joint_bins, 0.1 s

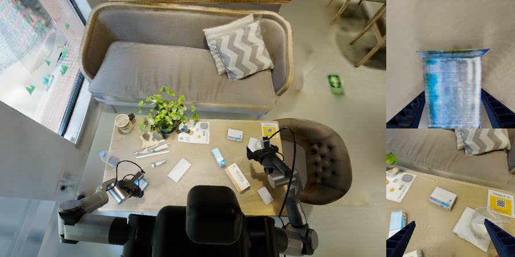R joints 1 -49 -12 -126 -50 61 -86, 436 -320 242, 77 21 -60, 28 -96 2, 103. L joints -10 88 -56 -112 53 28 80, 212 377 19, 21 -15 -97, -60 -80 0, 81. Camera 69 32 1355, 38 1 -92, 3 -100 0

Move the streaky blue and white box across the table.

128 128 128 128 128 128 128 255 128 128 128 128 129 128 129 182
